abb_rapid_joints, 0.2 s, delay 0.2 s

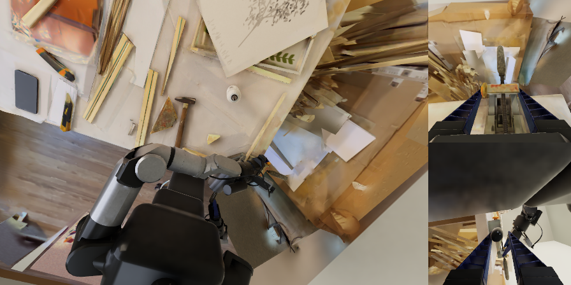R joints 58 -24 23 -75 -167 87 8, -7 -155 45, 86 51 2, 4 -12 99, 36. L joints -81 10 -87 -85 59 27 77, 237 -297 34, -3 -77 -63, -100 4 0, 78. Camera 571 96 769, -38 -17 -91, 39 -92 1
T_ROB_R: MoveAbsJ [57.7,-23.8,22.7,-75.3,-166.8,87.2,7.8], vmax, fine, tool0;
T_ROB_R: g_MoveTo 36.3;
T_ROB_L: MoveAbsJ [-81.3,9.7,-86.7,-84.5,58.8,26.8,77.0], vmax, fine, tool0;
T_ROB_L: g_MoveTo 78.3;

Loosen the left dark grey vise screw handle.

T_ROB_R: MoveAbsJ [42.6,-12.9,26.4,-46.1,-172.3,109.8,32.6], vmax, fine, tool0;
T_ROB_R: g_MoveTo 36.8;
T_ROB_L: g_MoveTo 50.4;
